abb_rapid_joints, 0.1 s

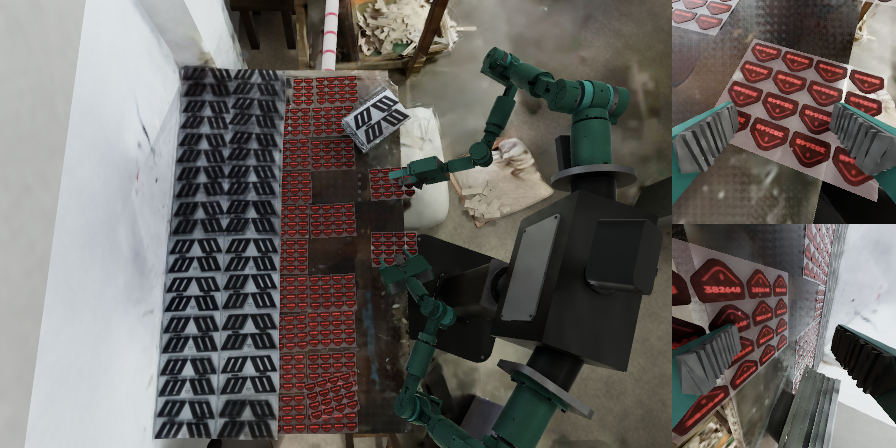R joints -83 48 19 -115 -42 60 -1, 370 -271 51, 79 34 -51, 47 19 86, 80. L joints 62 89 -11 -86 2 63 -50, 296 -8 23, 41 -48 -78, -76 -64 -1, 80. Camera 408 244 1471, 8 -20 -98, -94 -34 0
T_ROB_R: MoveAbsJ [-82.6,48.0,19.0,-115.1,-41.9,60.0,-1.0], vmax, fine, tool0;
T_ROB_R: g_MoveTo 79.5;
T_ROB_L: MoveAbsJ [61.9,89.2,-11.2,-85.7,1.6,62.7,-50.3], vmax, fine, tool0;
T_ROB_L: g_MoveTo 80.0;

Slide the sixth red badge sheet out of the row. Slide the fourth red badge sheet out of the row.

T_ROB_R: MoveAbsJ [-83.2,47.3,18.2,-117.6,-41.1,62.0,-2.6], vmax, fine, tool0;
T_ROB_R: g_MoveTo 80.0;
T_ROB_L: MoveAbsJ [61.8,89.9,-11.2,-87.2,0.8,65.4,-49.6], vmax, fine, tool0;
